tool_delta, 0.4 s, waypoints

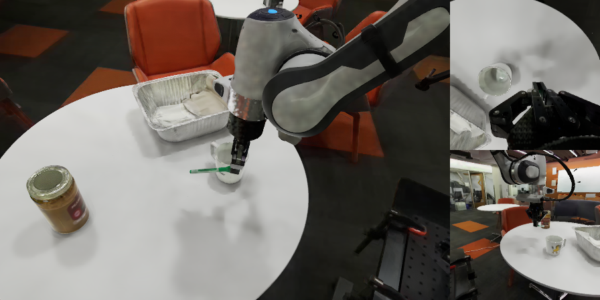R 61 500 438, -6 100 -3, -16 -4 -99, 11. Camera 660, 5 71 70, 100 -7 0

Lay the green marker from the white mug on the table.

R492560581500469481489
